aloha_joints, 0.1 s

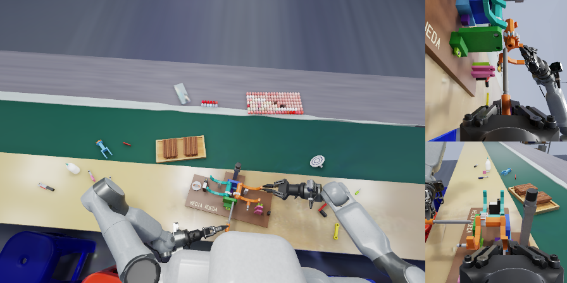R joints -49 5 -3 105 53 2 -56, 386 -182 171, 14 85 -51, 99 -16 1, 12. L joints 168 46 -53 -117 -145 -33 55, 208 -27 121, 34 -94 -3, -1 -4 100, 16. Camera 69 37 1256, 44 2 -90, 8 -100 1
[2.933, 0.805, -0.932, -2.039, -2.528, -0.568, 0.966, 0.18, -0.852, 0.096, -0.057, 1.827, 0.919, 0.027, -0.975, 0.13]

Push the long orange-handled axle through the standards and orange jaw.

[2.954, 0.813, -0.939, -2.026, -2.529, -0.571, 0.974, 0.00, -0.852, 0.096, -0.057, 1.827, 0.919, 0.027, -0.975, 0.00]
